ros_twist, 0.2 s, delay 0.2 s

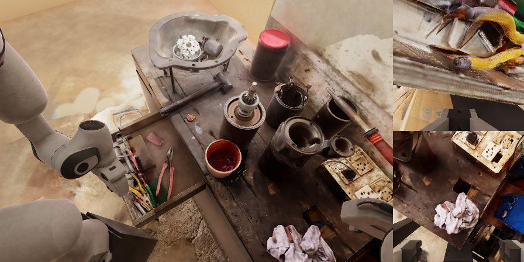R 328 -307 315, -2 0 -100, 1 -100 0, 76. L 174 372 -31, -40 -17 -90, -16 -96 25, 0. Camera 149 3 770, 43 22 -88, 47 -88 1

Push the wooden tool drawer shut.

right_twist: {linear: {x: 0.000, y: 0.000, z: 0.000}, angular: {x: 0.00, y: 0.00, z: 0.00}}
right_gripper: {position: 0.078}
left_twist: {linear: {x: 0.001, y: 0.002, z: 0.000}, angular: {x: 0.00, y: 0.00, z: 0.00}}
left_gripper: {position: 0.000}
